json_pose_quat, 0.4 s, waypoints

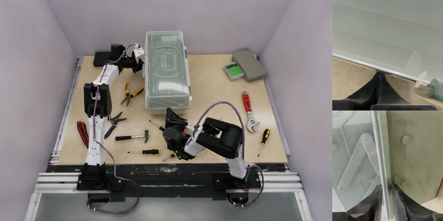R 311 -10 107, 99 -12 -11, -10 8 -99, 14. L 619 122 86, 36 -87 -35, -93 -34 -11, 0. Camera -161 15 972, 48 -1 -88, -1 -100 0
{"right": {"position": [0.311, -0.010, 0.107], "rotation": [0.460, -0.477, 0.572, -0.484], "gripper": 0.014}, "left": {"position": [0.619, 0.122, 0.086], "rotation": [0.289, 0.655, -0.495, 0.493], "gripper": 0.000}}

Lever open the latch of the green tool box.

{"right": {"position": [0.311, -0.028, 0.099], "rotation": [0.424, -0.484, 0.569, -0.512], "gripper": 0.000}, "left": {"position": [0.585, 0.140, 0.105], "rotation": [0.298, 0.659, -0.507, 0.469]}}
